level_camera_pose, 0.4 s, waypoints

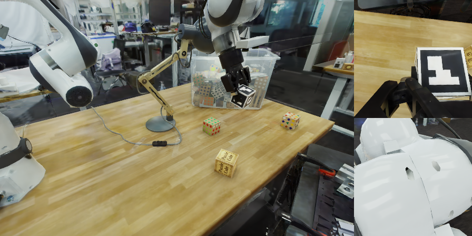R 229 245 569, 32 89 -32, -74 2 -67, 56. Camera 452, -1 50 87, 100 2 0
R557561392532589468426502433056

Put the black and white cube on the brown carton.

R555562391533588467427502432017
